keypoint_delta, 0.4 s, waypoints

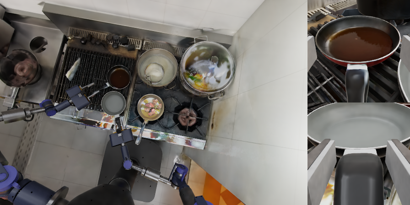R -258 1174 36, -29 18 94, 96 -2 29, 37. L -406 1099 259, 79 23 56, 57 5 -82, 62. Camera 1240, 0 99 14, 100 0 0

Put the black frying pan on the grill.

R497512497478499493524497507 L500500500497500504502500497
